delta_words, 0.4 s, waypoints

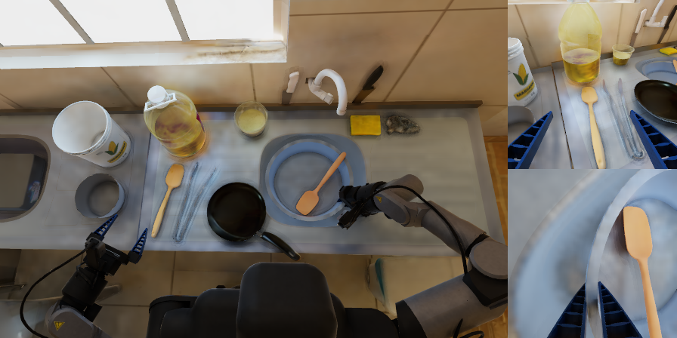R 237 1084 202, -33 94 8, -72 -31 62, 13. L -431 888 103, 38 26 89, 92 0 -39, 101. Camera 1054, -7 95 29, 100 7 0

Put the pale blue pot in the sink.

R left 3 down 11 near 1 tipnear 1 close 13
